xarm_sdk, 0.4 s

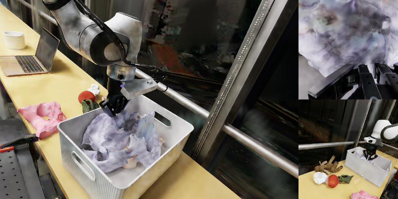R 591 38 139, 0 -1 -100, -97 -26 0, 13. Camera 299 -412 538, 61 63 -48, 78 -59 22
arm.set_servo_cartesian([590.8, 38.5, 139.3, 179.7, -0.3, -75.2])
arm.set_gripper_position(125)

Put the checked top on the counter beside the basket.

arm.set_servo_cartesian([589.7, 38.1, 141.5, 179.7, -0.3, -75.2])
arm.set_gripper_position(3)
